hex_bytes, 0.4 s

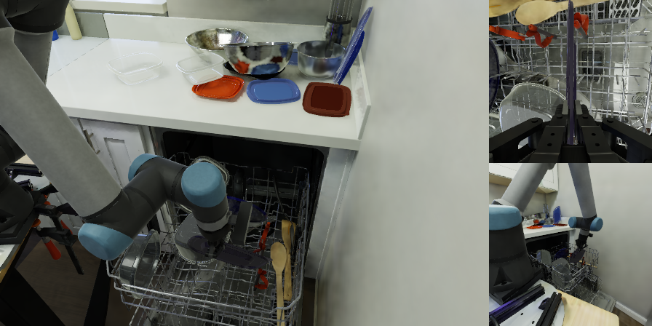R -65 669 475, 4 97 23, -20 23 -95, 4. Camera 521, 0 65 76, 100 1 0

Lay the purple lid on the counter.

7FF7FA798800800800FFF
